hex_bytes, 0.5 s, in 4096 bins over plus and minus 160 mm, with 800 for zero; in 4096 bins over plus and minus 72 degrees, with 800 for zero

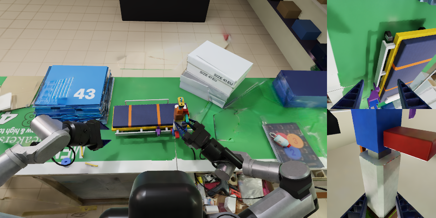R 96 708 458, -75 -18 63, -64 0 -77, 40. L -218 764 408, 36 83 42, -24 -36 90, 50. Camera 922, 3 81 59, 100 -4 0

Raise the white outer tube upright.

8297FE7FB8028018057FF800800800800800800887
